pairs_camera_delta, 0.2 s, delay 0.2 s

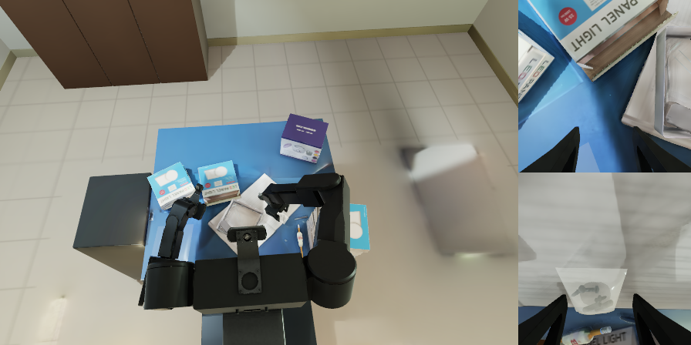R 105 199 1400, 31 66 68, 62 -68 38, 57. L -261 157 1305, 18 11 98, 92 34 -21, 45. Camera 1330, -1 -50 -87

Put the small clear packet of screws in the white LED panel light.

R: position x=-5 y=+3 z=+0 rotation rx=-0.1 ry=-0.4 rz=-0.4 grip=+1 | L: position x=+0 y=+0 z=+0 grip=+1
